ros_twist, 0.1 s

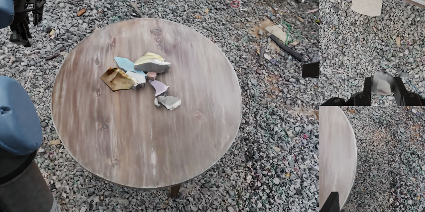R 374 -383 855, 48 1 -88, 0 -100 -1, 88. L 650 370 602, 1 0 -100, -100 -3 -1, 26. Camera 15 18 1409, 45 -6 -89, -3 -100 6

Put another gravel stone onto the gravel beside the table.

right_twist: {linear: {x: 0.000, y: 0.000, z: 0.000}, angular: {x: 0.00, y: 0.00, z: 0.00}}
right_gripper: {position: 0.088}
left_twist: {linear: {x: 0.072, y: 0.139, z: -0.502}, angular: {x: 0.00, y: 0.00, z: 0.00}}
left_gripper: {position: 0.000}
